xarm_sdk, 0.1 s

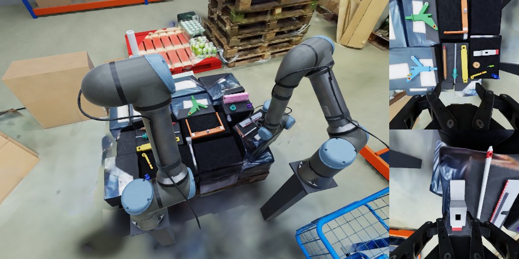R 434 -418 53, 10 -24 -97, 93 38 0, 52. L 599 350 312, 0 0 -100, -100 -1 0, 88. Camera -264 245 1146, 59 -12 -79, -22 -98 -1
right.set_servo_cartesian([434.0, -418.1, 53.3, -179.9, 14.9, 112.2])
right.set_gripper_position(506)
left.set_servo_cartesian([598.8, 349.5, 312.0, 179.9, -0.1, -89.2])
left.set_gripper_position(850)

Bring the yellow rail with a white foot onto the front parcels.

right.set_servo_cartesian([435.2, -418.9, 50.0, -180.1, 14.8, 112.0])
right.set_gripper_position(509)
left.set_servo_cartesian([598.6, 349.4, 312.0, 179.9, -0.1, -89.1])
